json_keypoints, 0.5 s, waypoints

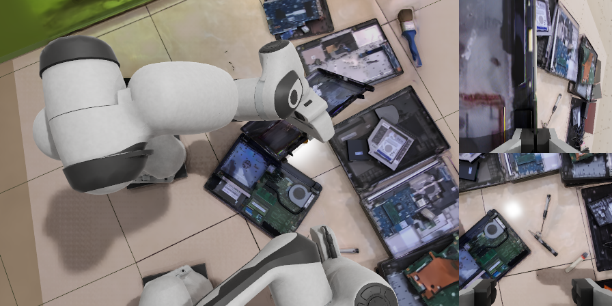R 359 -164 340, 2 1 -100, 2 -100 -1, 63. L 428 161 243, 29 -62 -73, 34 -65 68, 3. Camera 178 21 1123, 3 15 -99, 98 -22 0
{"right": {"points": [356.5, -165.3, 459.8, 357.8, -122.3, 340.3, 359.6, -205.6, 339.4]}, "left": {"points": [393.6, 235.4, 330.4, 431.8, 153.8, 250.3, 424.0, 168.4, 235.0]}}

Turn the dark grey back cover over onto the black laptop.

{"right": {"points": [404.6, -88.4, 466.1, 404.2, -44.4, 348.0, 404.7, -121.3, 344.4]}, "left": {"points": [364.2, 219.6, 341.2, 393.3, 113.8, 291.6, 390.9, 123.2, 274.1]}}
